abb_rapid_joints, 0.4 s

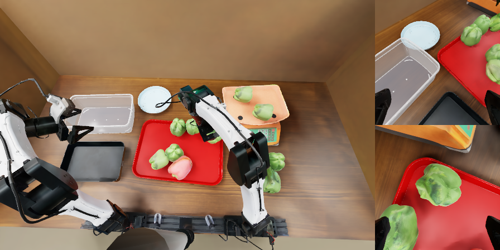R joints 32 122 112 -84 21 104, 364 -92 145, 11 -33 -94, -95 -32 0, 95. L joints 46 102 99 -90 53 94, 318 375 272, 54 -60 -59, -73 -69 3, 96. Camera -4 -12 845, 48 2 -88, 3 -100 0
T_ROB_R: MoveAbsJ [31.5,122.3,111.9,-84.2,20.6,103.7], vmax, fine, tool0;
T_ROB_R: g_MoveTo 95.0;
T_ROB_L: MoveAbsJ [46.2,101.9,98.5,-90.3,53.4,93.9], vmax, fine, tool0;
T_ROB_L: g_MoveTo 95.9;

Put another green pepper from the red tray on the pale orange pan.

T_ROB_R: MoveAbsJ [30.5,119.2,103.6,-77.8,19.6,104.4], vmax, fine, tool0;
T_ROB_R: g_MoveTo 96.0;
T_ROB_L: g_MoveTo 96.0;
